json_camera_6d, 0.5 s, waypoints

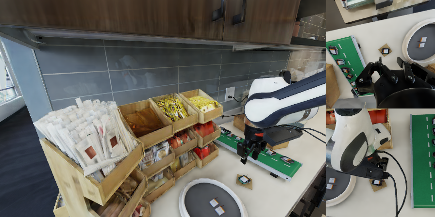R 367 218 555, 5 94 34, -94 15 -30, 60. Camera 528, -4 -95 -32
{"arm": {"position": [0.367, 0.218, 0.555], "rotation": [0.329, 0.303, -0.894, -0.943, 0.151, -0.296], "gripper": 0.060}}

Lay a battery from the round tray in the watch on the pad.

{"arm": {"position": [0.368, 0.215, 0.553], "rotation": [0.323, 0.284, -0.903, -0.945, 0.143, -0.293], "gripper": 0.060}}
